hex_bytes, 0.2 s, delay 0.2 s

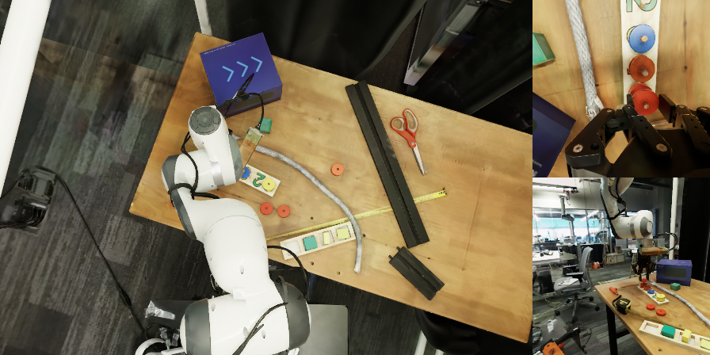R -132 1311 288, 0 100 -1, -48 -1 -88, 35. Camera 1374, 0 99 17, 100 0 0

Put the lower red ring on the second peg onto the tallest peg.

7FF805824800800800C0D
